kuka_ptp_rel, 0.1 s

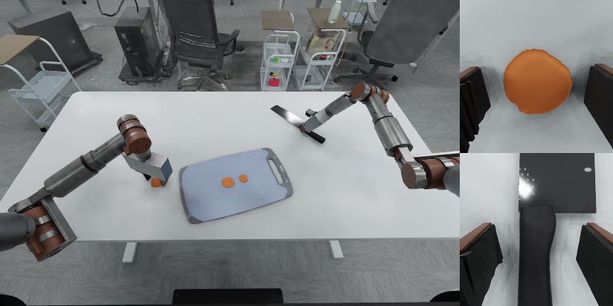R joints -48 70 92 -46 33 71 -47, 829 -346 29, 33 28 -90, 65 -76 0, 49. L joints -113 -81 131 -97 -24 106 -35, 569 264 18, 0 0 -100, -37 -93 0, 59. Torso joints 553. Base. Head 0 53. Camera 156 3 721, 60 -1 -80, -1 -100 1

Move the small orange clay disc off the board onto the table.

R: PTP_REL {A1 -0.04, A2 0.00, A3 0.00, A4 -0.49, A5 0.00, A6 0.46, A7 0.28}
R: GRIP(48.3)
L: PTP_REL {A1 -0.27, A2 -0.02, A3 0.00, A4 -0.30, A5 -0.01, A6 0.75, A7 -0.01}
L: GRIP(59.7)
